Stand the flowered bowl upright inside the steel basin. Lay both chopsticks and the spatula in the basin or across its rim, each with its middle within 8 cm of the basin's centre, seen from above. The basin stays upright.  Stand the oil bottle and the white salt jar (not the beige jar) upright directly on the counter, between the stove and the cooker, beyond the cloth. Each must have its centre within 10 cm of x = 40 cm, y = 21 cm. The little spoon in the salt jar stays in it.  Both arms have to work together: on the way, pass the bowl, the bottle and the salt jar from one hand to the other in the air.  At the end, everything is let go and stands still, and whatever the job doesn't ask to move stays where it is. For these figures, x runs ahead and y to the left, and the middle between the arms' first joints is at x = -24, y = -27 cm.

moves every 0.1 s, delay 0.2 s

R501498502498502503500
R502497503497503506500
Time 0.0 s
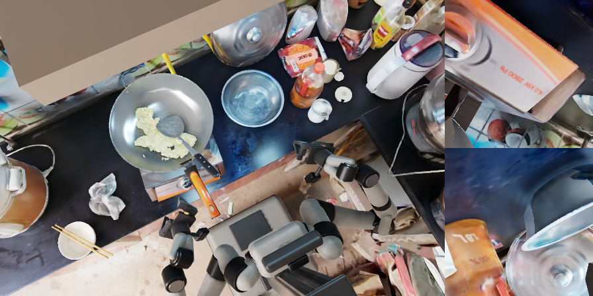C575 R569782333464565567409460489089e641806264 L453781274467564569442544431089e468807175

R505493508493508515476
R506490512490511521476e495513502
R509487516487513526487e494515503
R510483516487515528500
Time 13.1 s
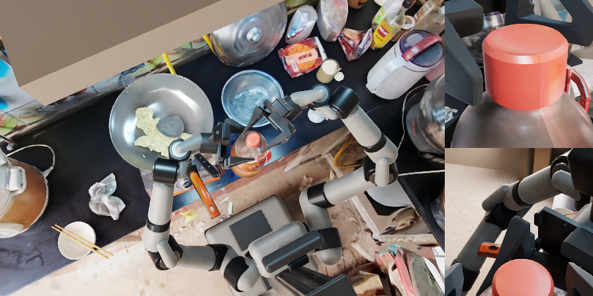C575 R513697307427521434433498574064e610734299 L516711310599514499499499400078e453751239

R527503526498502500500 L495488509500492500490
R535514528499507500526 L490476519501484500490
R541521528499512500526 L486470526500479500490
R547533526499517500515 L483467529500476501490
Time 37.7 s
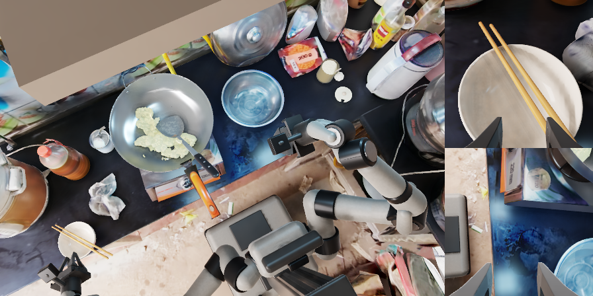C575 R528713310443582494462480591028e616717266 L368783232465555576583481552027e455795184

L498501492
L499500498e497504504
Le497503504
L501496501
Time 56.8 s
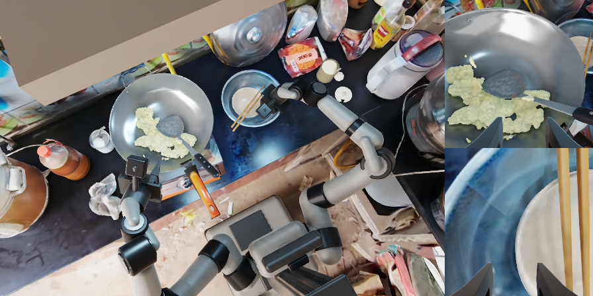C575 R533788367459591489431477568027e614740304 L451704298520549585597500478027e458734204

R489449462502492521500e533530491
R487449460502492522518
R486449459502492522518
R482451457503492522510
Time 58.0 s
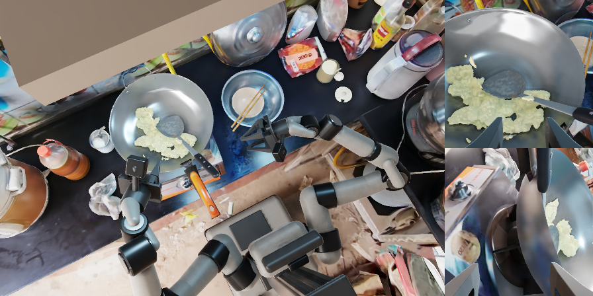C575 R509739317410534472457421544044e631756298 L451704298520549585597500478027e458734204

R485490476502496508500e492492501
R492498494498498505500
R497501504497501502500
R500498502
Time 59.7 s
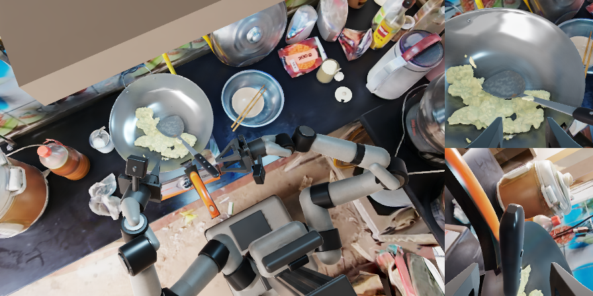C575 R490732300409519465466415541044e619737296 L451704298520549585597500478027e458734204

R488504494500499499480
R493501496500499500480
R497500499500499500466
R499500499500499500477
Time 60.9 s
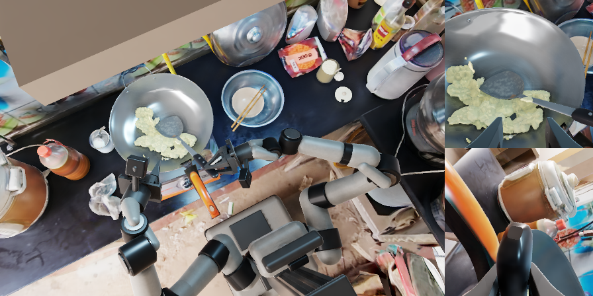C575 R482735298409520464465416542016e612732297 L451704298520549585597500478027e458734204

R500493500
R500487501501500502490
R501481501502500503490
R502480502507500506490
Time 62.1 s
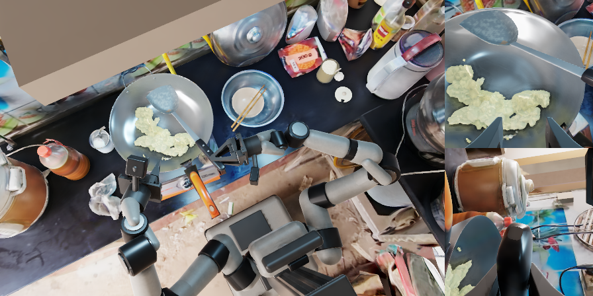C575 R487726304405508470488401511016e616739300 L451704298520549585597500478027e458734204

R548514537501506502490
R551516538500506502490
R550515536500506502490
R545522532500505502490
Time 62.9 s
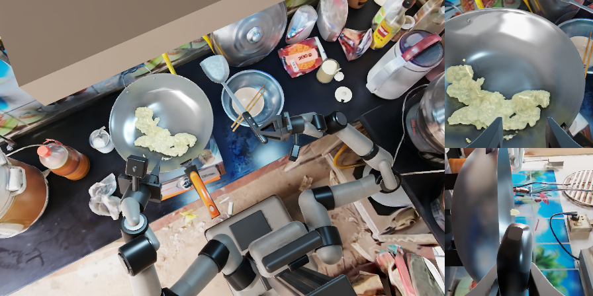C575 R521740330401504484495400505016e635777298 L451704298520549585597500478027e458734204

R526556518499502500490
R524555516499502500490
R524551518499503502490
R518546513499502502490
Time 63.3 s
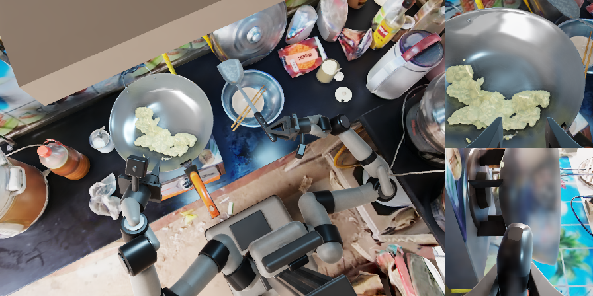C575 R532763338401505487495400505016e638791292 L451704298520549585597500478027e458734204

R514542509
R507532503
R503526501
R501517500
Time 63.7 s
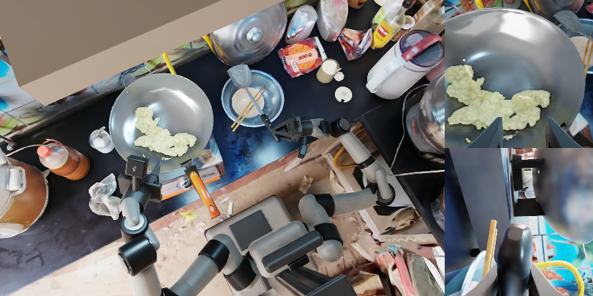C575 R539782343401504490496400506016e639797289 L451704298520549585597500478027e458734204

R500512499
R500506499
R500504499
R500503499
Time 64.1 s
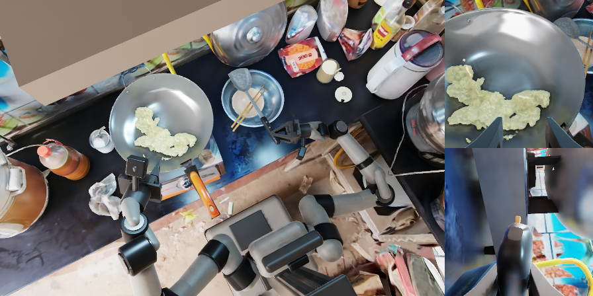C575 R539789343401503490497400506016e639799288 L451704298520549585597500478027e458734204

R500503499
R500503499
R499503499
R499503499
R500503499
R500502500
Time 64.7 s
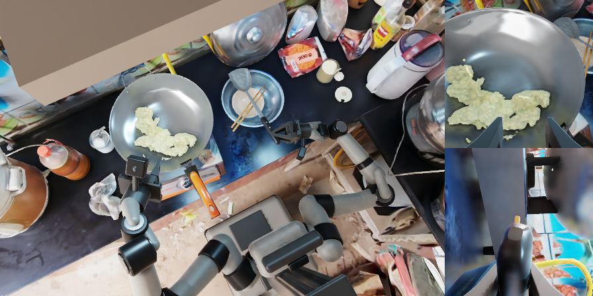C575 R539789343401502490497400505016e639799288 L451704298520549585597500478027e458734204

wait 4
R500501500500501500529
R500501500500501500529
R500500500500500500524
R500497501500501500506
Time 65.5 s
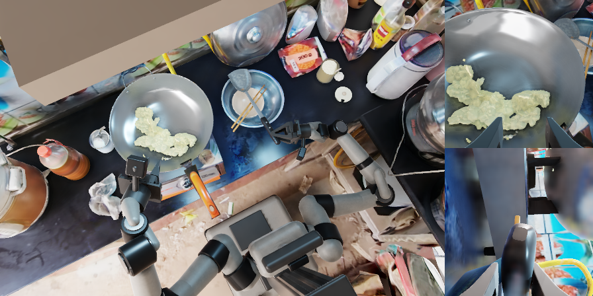C575 R539790343401502490497400506029e639799288 L451704298520549585597500478027e458734204

R499496499
R500497500
R500497499
R501498499
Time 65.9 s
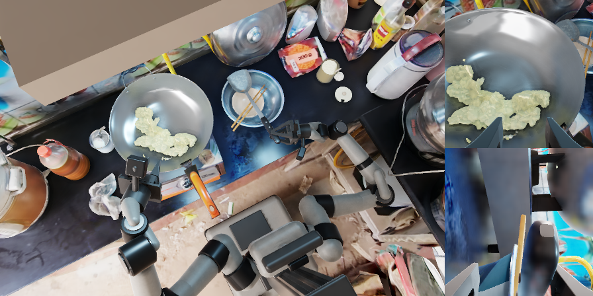C575 R540790343400503491496400507044e640799288 L451704298520549585597500478027e458734204

R502498499
R508500500
R514500501
R524496501
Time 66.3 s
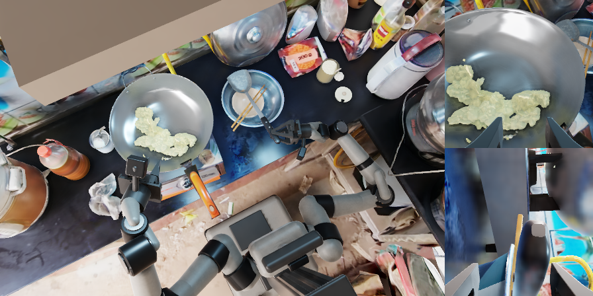C575 R540790343400503491497400506044e640800287 L451704298520549585597500478027e458734204

R531493502
R534484499
R533478495
R528475493
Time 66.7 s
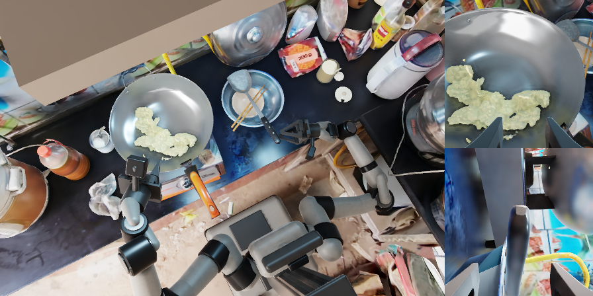C575 R549787343401503490496400506044e640802283 L451704298520549585597500478027e458734204

R522479494
R513489497e498510496
R507495499e497511499
R502497500
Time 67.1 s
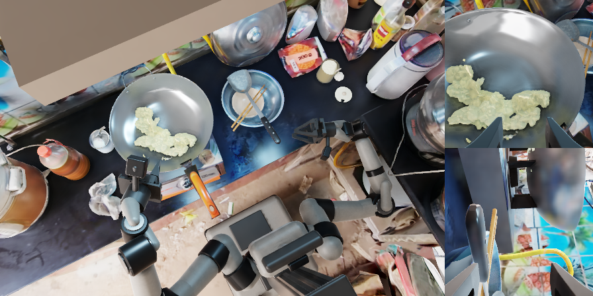C575 R559778340400503491496400506044e641804279 L451704298520549585597500478027e458734204

R500496499
hold
hold
hold
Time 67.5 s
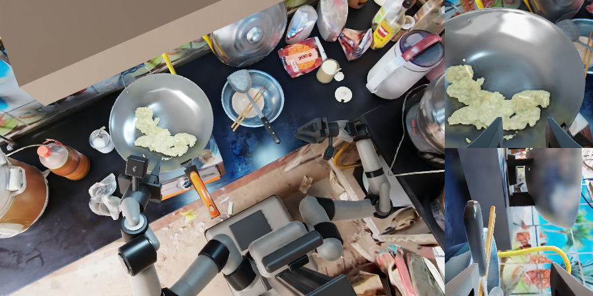C575 R561777340400503491497400506044e640807278 L451704298520549585597500478027e458734204

hold
hold
hold
hold
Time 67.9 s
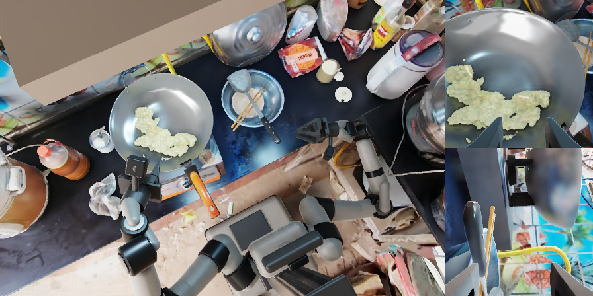C575 R561777340400503491497400506044e640807278 L451704298520549585597500478027e458734204

hold
hold
hold
hold
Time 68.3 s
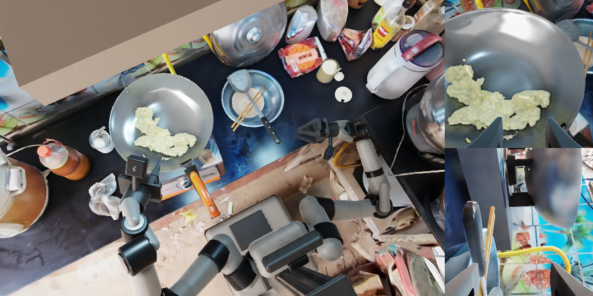C575 R561777340400503491497400506044e640807278 L451704298520549585597500478027e458734204

hold
hold
hold
hold
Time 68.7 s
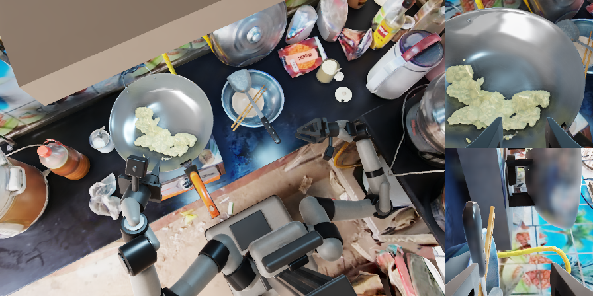C575 R560777340400503491497400506044e640807278 L451704298520549585597500478027e458734204

done
